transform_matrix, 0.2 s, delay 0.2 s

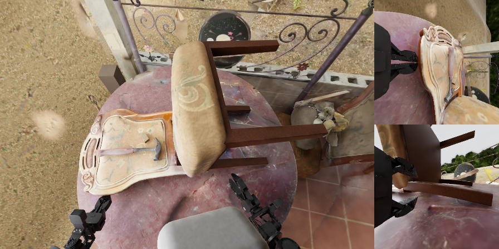R 335 -146 75, 86 49 -15, -19 2 -98, 64. L 241 466 54, 82 -2 -57, -2 -100 0, 0. Camera 158 11 960, 47 7 -88, 3 -100 -6
right matrix: 0.480 -0.185 0.857 0.335 -0.870 0.021 0.492 -0.146 -0.109 -0.982 -0.151 0.075; gripper: 0.064
left matrix: 0.569 -0.017 0.822 0.241 -0.007 -1.000 -0.015 0.466 0.822 0.003 -0.569 0.054; gripper: 0.000

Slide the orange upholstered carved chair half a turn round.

right matrix: 0.478 -0.186 0.858 0.336 -0.871 0.022 0.490 -0.146 -0.111 -0.982 -0.151 0.075; gripper: 0.065
left matrix: 0.553 -0.026 0.832 0.249 -0.019 -1.000 -0.019 0.469 0.833 -0.005 -0.554 0.058
